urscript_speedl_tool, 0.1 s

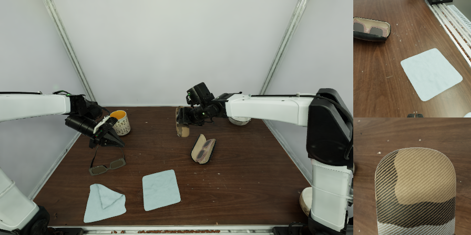R 36 427 500, -43 72 54, 90 37 23, 63. L -207 409 340, 85 48 -21, -23 -1 -97, 0. Camera 580, 0 63 77, 100 0 0

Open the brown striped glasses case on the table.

speedl(in_tool([-0.040, -0.082, 0.047, 0.18, -0.06, 0.33]), a=5) # right
rq_move(102) # right
speedl(in_tool([0.000, 0.000, 0.000, 0.00, 0.00, 0.00]), a=5) # left
rq_move(255) # left
